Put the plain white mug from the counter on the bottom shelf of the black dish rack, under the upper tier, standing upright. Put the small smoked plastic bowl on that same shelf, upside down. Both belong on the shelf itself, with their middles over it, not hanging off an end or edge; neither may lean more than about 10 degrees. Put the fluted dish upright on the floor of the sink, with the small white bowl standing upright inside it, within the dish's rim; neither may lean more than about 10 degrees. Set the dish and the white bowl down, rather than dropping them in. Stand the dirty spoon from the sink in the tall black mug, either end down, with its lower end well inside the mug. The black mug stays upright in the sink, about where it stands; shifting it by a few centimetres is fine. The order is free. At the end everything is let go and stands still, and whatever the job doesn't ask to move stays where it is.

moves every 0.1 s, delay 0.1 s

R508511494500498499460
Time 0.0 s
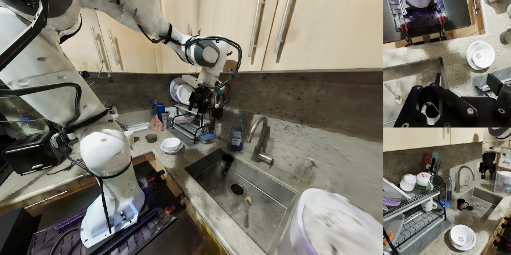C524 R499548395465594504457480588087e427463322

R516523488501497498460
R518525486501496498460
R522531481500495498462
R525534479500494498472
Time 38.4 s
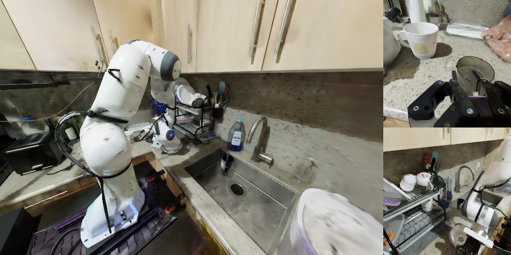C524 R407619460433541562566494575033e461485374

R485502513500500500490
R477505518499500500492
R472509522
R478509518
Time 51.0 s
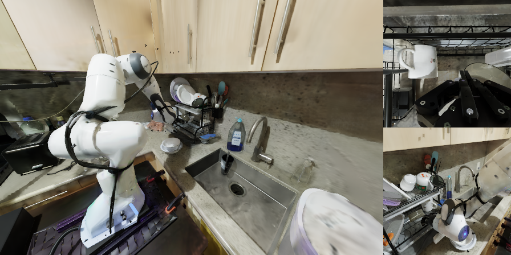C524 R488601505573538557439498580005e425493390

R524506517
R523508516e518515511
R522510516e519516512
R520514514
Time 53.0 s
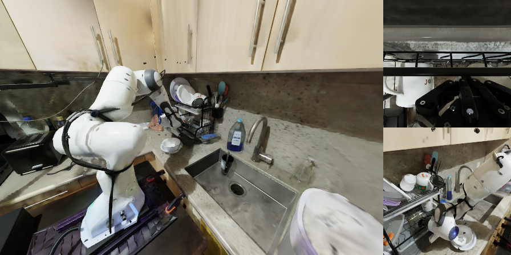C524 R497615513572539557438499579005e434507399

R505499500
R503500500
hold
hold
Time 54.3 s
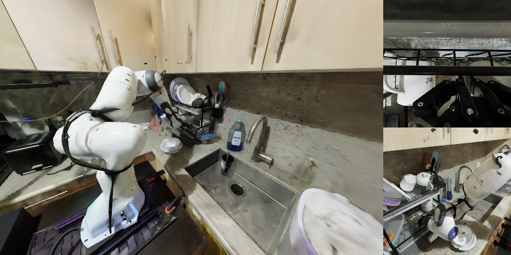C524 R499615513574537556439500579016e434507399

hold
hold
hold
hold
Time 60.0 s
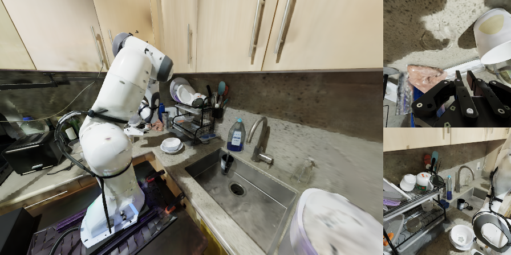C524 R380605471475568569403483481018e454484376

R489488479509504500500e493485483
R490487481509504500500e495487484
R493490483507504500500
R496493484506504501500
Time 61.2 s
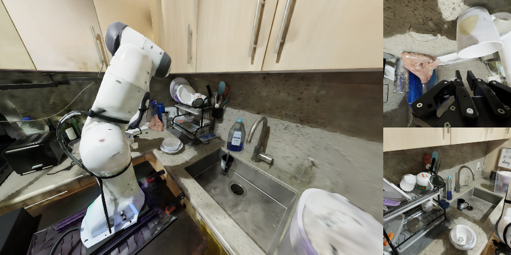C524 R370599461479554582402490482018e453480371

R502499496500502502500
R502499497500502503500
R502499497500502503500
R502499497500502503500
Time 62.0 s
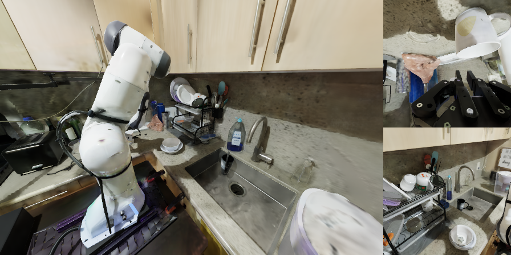C524 R370599460479553582402487484018e453480371

hold
hold
hold
hold
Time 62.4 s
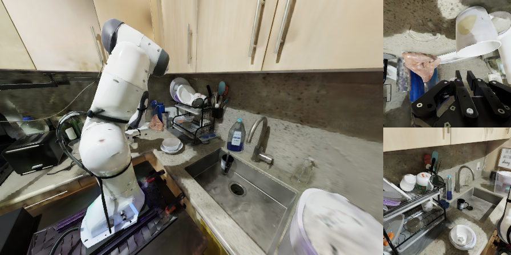C524 R371598460480552583402488484018e451479370

hold
hold
R497512508499500500511
R495523516499500500511
R495522516499500500509
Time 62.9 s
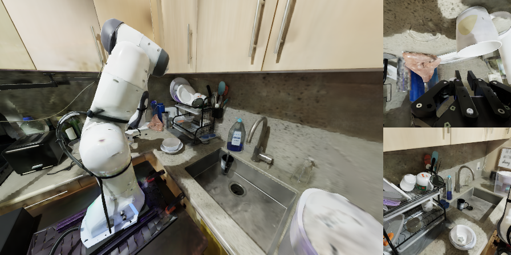C524 R371599460480552583402488484025e451479370

R491527518
R490529518
R490531519
R491528515
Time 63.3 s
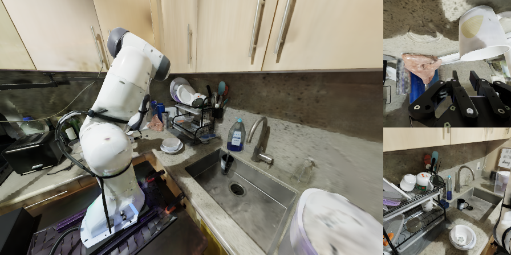C524 R371603464480551584402488485030e452483376

R492527513
R493526511
R493525510
R493524509498499498500
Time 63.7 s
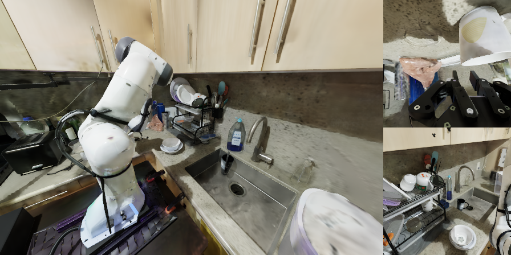C524 R370607467480551584402486485030e453488381

R493523508498499498500
R494523507498498498500
R494523507498498498500
R496522506498498498500
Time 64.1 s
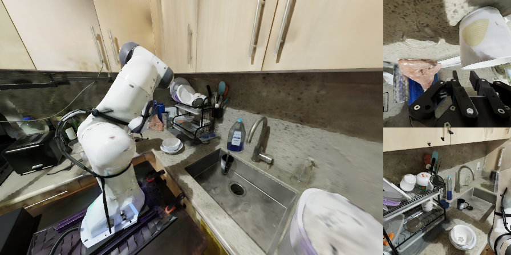C524 R369610469480551584402486485030e453491383

R496520505498499497500
R496518503498499497500
R496517502498499497500
R496516501498499497500
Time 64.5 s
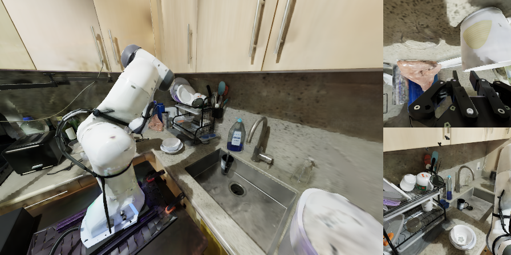C524 R369611470480551584402486485030e454493385

R497515501498499497500
R497514501498499498500
R498511501
R499506501
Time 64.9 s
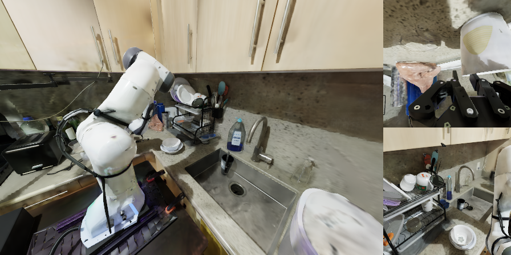C524 R368614471480552583402488484030e454495387

R500502500
hold
R501497499
R501497499
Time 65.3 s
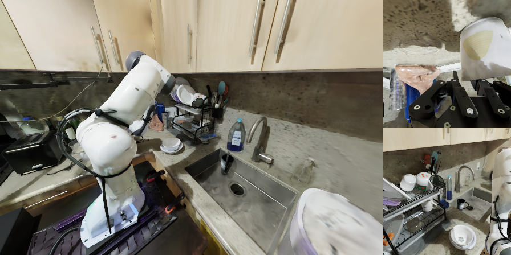C524 R367616471480553582402488484030e455497388

R501497499
R501497499
R501497499
R501497499
R501497499
R501497499
R501497499
R502498499
R501498499
R501500498
R501500498
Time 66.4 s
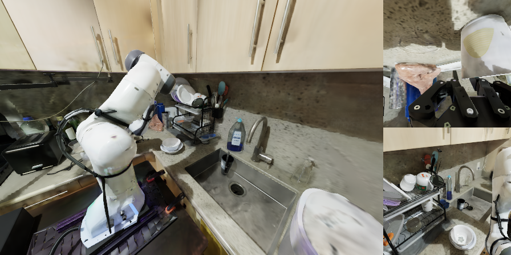C524 R368615471480553583402488484030e455496388

R500501498
hold
hold
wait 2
R500500500500500501469
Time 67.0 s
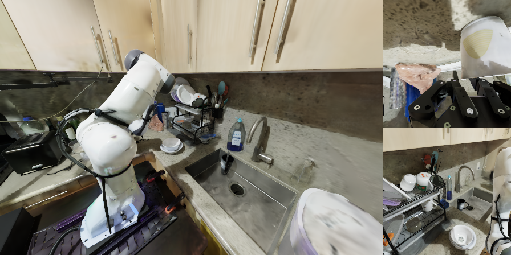C524 R368615471480553583402488484030e455496388

R500500500500500501469
R500500500500500500473
R500500500500500500483
R502501500500500500491
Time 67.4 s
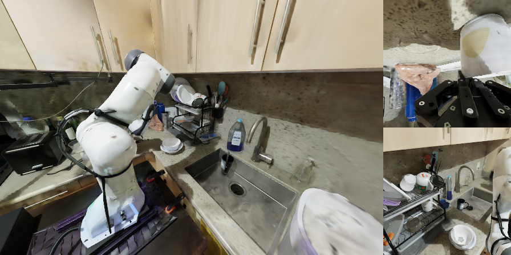C524 R367615471480553583402488484008e455496388

R502501500500500500491
R502501500500500500491
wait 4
R501494500
R501487500
R500472500
R498456500
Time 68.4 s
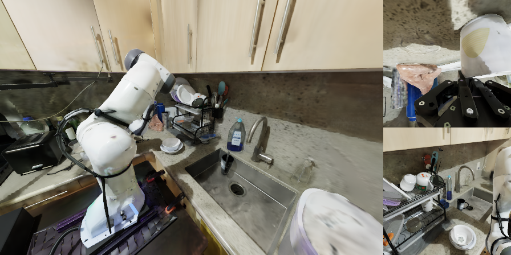C524 R368615471480553583402488485008e455495387

R496458501
R495466501
R495479500
R494487500
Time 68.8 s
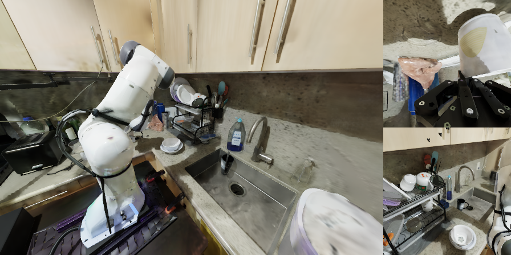C524 R369607471481553583402487485008e455490382

R493490501
R493490502
R494490503
R496492504
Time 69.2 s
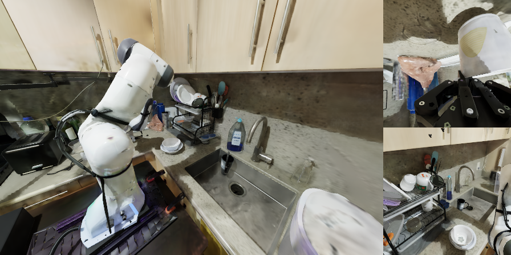C524 R368606470480553582402488485008e454488381

R498494504
R500497504
R500499502
hold
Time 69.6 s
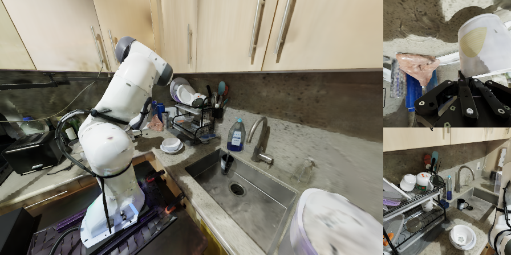C524 R368603471480552583402488484008e453487380

hold
hold
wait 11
R507500501499503500491
R515498501499506500491
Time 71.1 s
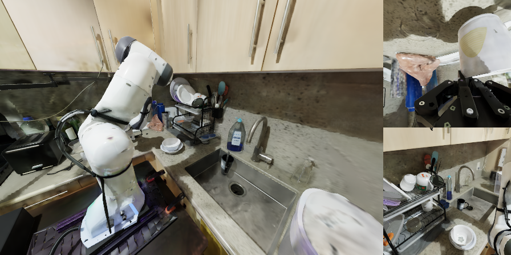C524 R368604471480553583402488484008e453487380

R529495502500511500491
R541491502501514499491
R537490501502512499491
R542487499503514498491
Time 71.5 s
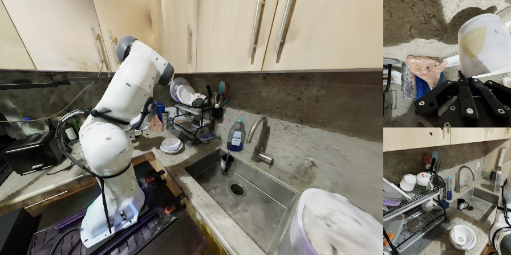C524 R374604472486555582401486493008e455487379

R546485498503516498491
R550483498504519498491
R554482497504520498491
R556481496505520498491
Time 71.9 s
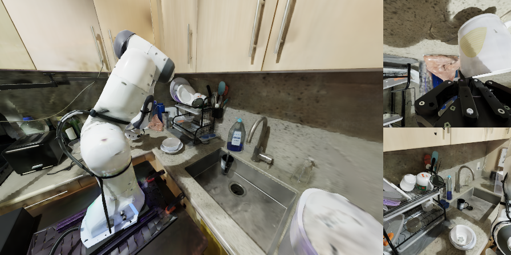C524 R386602472498557582401487507008e456483374

R556481496505520498491
R557480496505521498491
R557480495505521497491e483477472
R556480495505521497491e483479474
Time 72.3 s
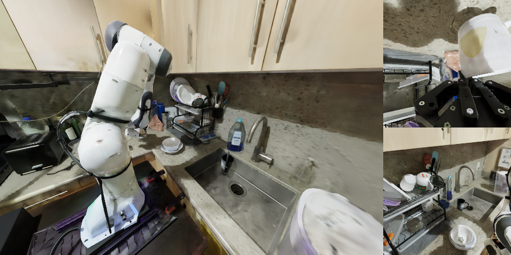C524 R400599472514557581404487525008e454479368

R557481495505521497491
R557482495505521498491
R557482495505520497491
R557480494505520497491
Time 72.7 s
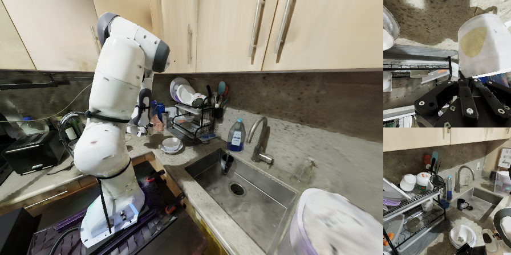C524 R415596472529557577410488543008e453475363

R557479493505521497491
R558478493505521496491e478484479
R543481494506516496491e481488484
R543481494505515496491
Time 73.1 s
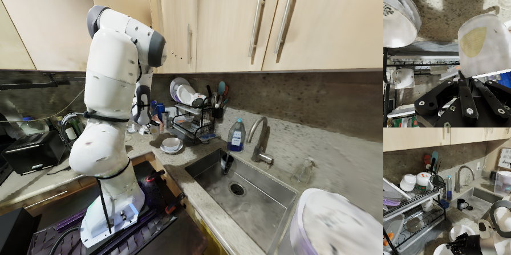C524 R429593471542558570420488558008e451472359

R545482493505516496491
R553480492504518496491
R544481494505515495491
R545479495505515495491
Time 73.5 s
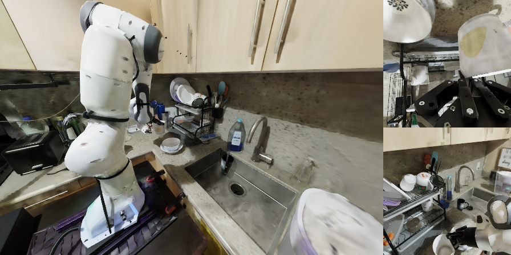C524 R440591469551558563428488569008e449471356

R547478495504516495491
R553476495504518495491
R544478497504515495491
R546478499504514494491
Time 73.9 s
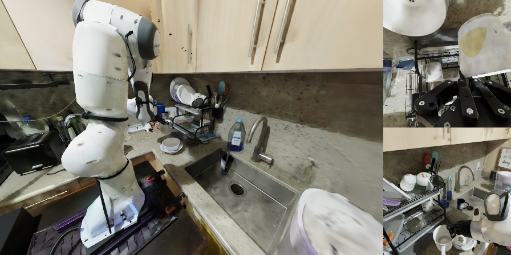C524 R451589467560558556439488578008e447469353

R548479499503514494491
R555479499502515494491
R546482500501512494491
R548484503501511495491
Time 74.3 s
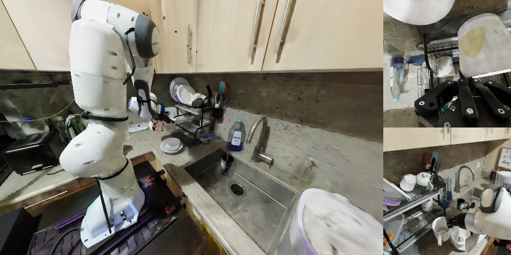C524 R462585467567556549449487585008e447469352

R549486505501511495491
R554488507500512496491
R544491506500510496491
R543496511500508497491
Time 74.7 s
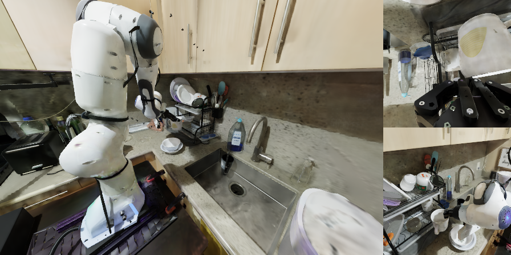C524 R475582468572554543457487589008e449470353

R542500516500506497491
R536500516500504497491
R535501519500502497491
R534502520500501497491
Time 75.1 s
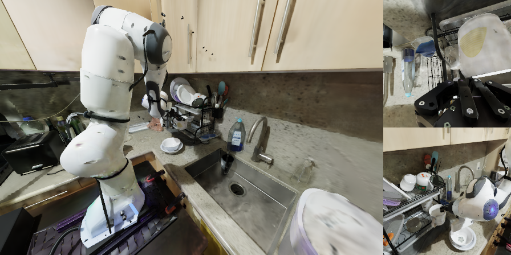C524 R485582471574555538462487592008e456473355

R532502520500501496491
R530502519500501496491
R527502518500501496491e515514514
R526502517500501495491e513513514
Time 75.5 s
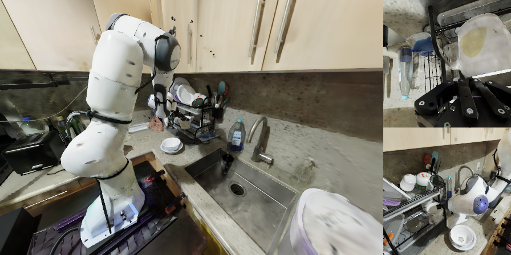C524 R492584475574556538463487592008e463476357

R525501517500500495491
R525500517500500495491
R525501517500500495491
R526502517500500496491
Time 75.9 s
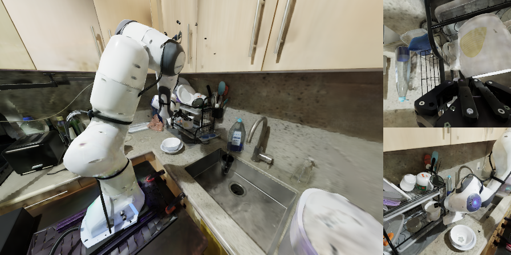C524 R498585479574555538463487592008e466479359

R526504516500500496491
R525505516500500496491
R523508516500500496491
R522511515500500496491
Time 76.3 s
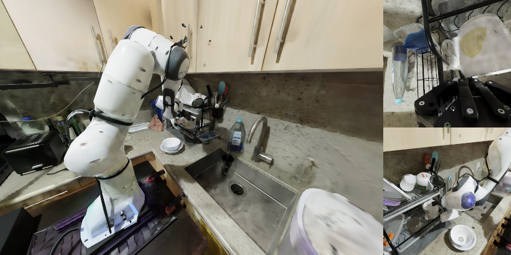C524 R504586482574555537463487592008e470482361

R519515514500500496491
R517518512500500496491
R514519510500500496491
R511517508500500495491
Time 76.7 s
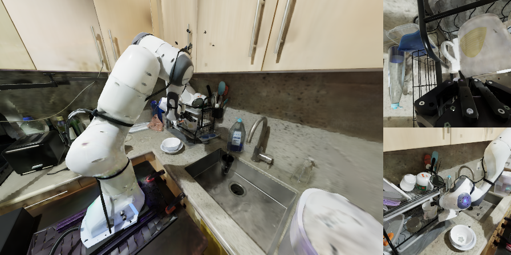C524 R507591484574556538463487592008e474486363

R510514507500500495491
R508508506500501495491
R508506505501501495491
R507505504501501495491
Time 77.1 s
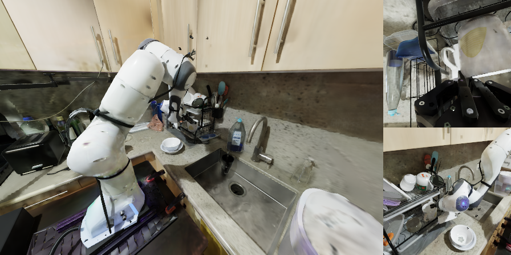C524 R508596485573557538462488592008e476490365

R508506503501501494491
R508507503501501494491
R507506503501501495491
R507504503502501495491
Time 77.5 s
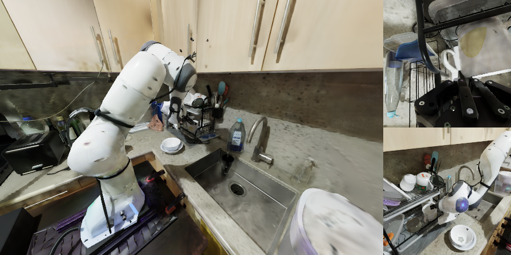C524 R509598486573557538462489592008e477491366

R507501503502502495491
R507499503502502495491
R506498503502502495491
R506498502502502495491
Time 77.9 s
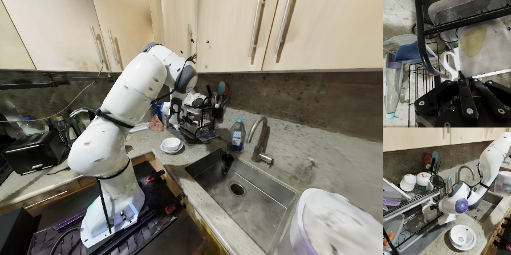C524 R509599486573557538461489592008e478492367

R506498502502502495491
R505499502502501496491
R503499502502501497491
R502499501
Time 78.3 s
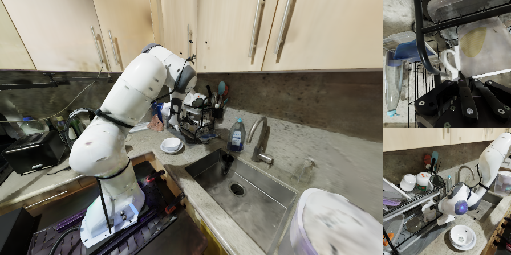C524 R510599486576554537462489592008e477493368

hold
hold
hold
hold
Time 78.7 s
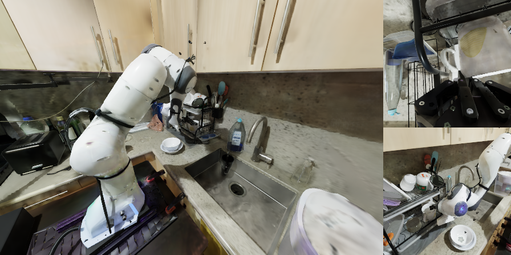C524 R510598487577552538463489592008e477493368

hold
R500500499500500501519
R500500499500500501519
R500500499500500501519
R498502498499499501510
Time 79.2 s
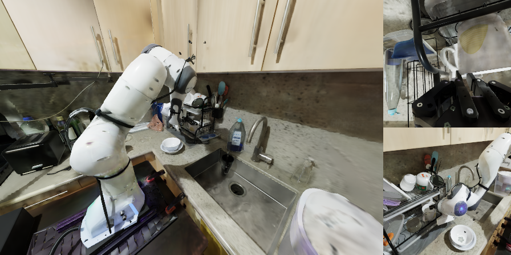C524 R511598487577552538463488592022e477493368

R497504497
R496504497
R497504496
R497504497
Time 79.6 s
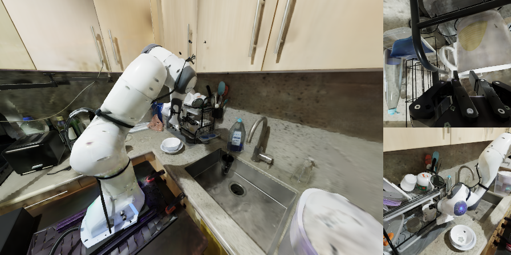C524 R511598487577552538463488592027e477493368

R498503497
R499502498
hold
R495496496
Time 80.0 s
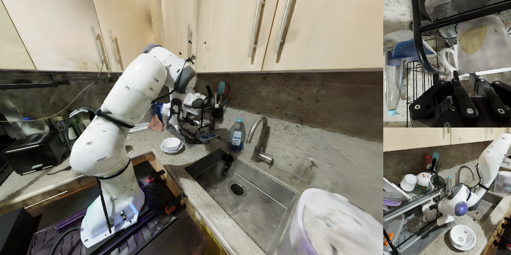C524 R510599487576553538463488592027e477493368

R490492494
R486488492
R484485490
R484483488
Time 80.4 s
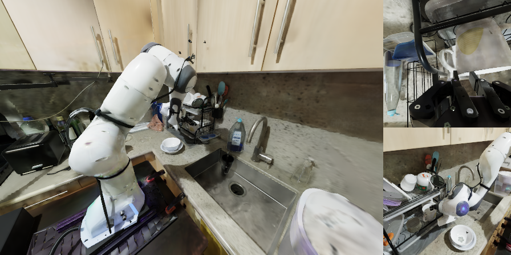C524 R507598486575553539461488591027e477492367

R485482487
R483481486
R482480485498502499500
R474479482495502498500
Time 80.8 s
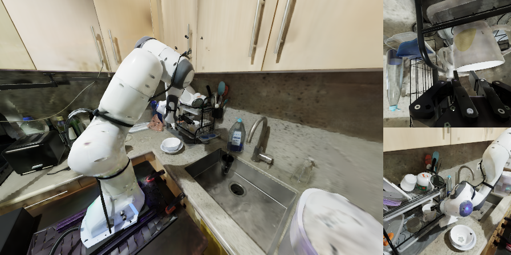C524 R502594484575554539461488591027e473488365

R467478479491502498500
R468479480490501497500
R465482479486501497500
R464486478483501497500
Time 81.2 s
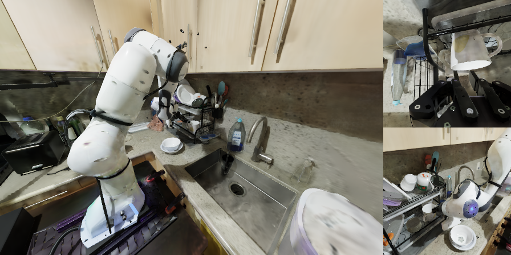C524 R492590481573558536460494591027e468483363

R467490480483501497500
R464496482481500497500e477492507
R463502482478499498500e480497513
R472503485482500498500
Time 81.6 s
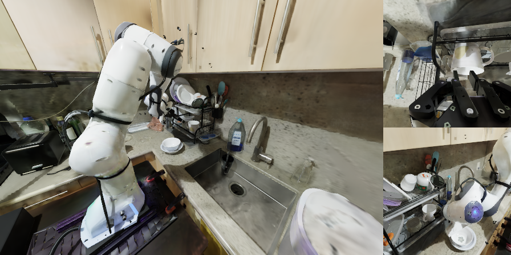C524 R480589476572563527458509590027e463480364

R471506487480500498500
R471509488479499499500
R477508491482500500500
R472515492480500501500
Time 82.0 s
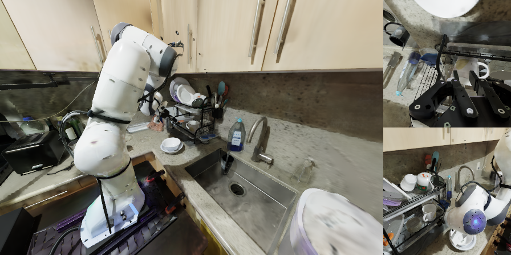C524 R470591471572567518456525586027e459480367

R470520491477500502500
R475519494480500502500
R471523494479500503500
R469525492477499504500
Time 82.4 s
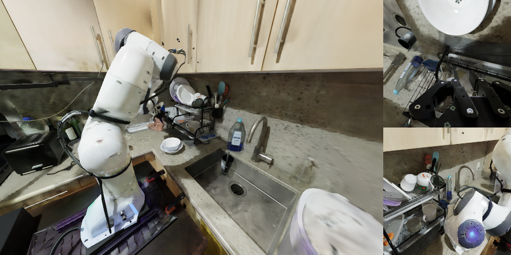C524 R461595468571570508453539579027e459483372

R475521493480500504500
R471523493478500504500
R468525491476499504500
R474521493480500503500e491526531
